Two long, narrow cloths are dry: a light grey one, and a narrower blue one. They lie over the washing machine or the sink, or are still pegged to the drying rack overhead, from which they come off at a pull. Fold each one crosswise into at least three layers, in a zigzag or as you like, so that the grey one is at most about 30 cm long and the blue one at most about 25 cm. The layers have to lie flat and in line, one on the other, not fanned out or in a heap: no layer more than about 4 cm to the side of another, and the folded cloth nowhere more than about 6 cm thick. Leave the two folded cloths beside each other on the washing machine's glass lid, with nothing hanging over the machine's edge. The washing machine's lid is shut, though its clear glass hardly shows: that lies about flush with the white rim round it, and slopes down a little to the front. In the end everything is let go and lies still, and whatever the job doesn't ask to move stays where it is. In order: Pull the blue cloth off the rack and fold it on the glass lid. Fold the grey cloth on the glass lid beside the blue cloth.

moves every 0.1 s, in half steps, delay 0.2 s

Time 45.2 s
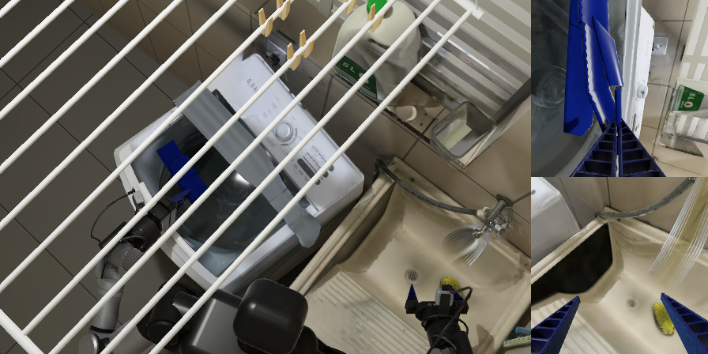C576 R617976290498560580600503500103e587942178 L443986361559532574516405528005e387973247

L506510500498502505497
L507510497500502504497
L507508497500502504497
L506508500500502504497
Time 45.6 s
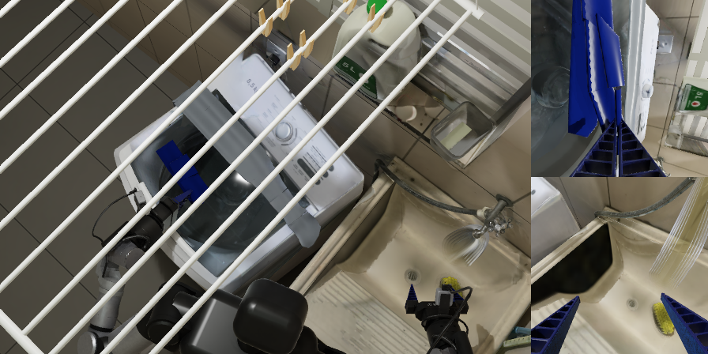C576 R617976290498560580600503500103e587942178 L444988361559534573519406529005e387973248

L506510500498502505497
L508510499498502505497
L507508497
L507508497500502504497
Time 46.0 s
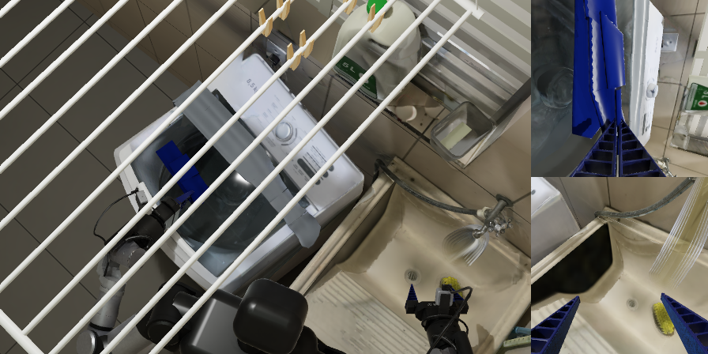C576 R617976290498560580600503500103e587942178 L445989361558537572523407529005e386972248

L506506498
L504504498
L504502498
hold
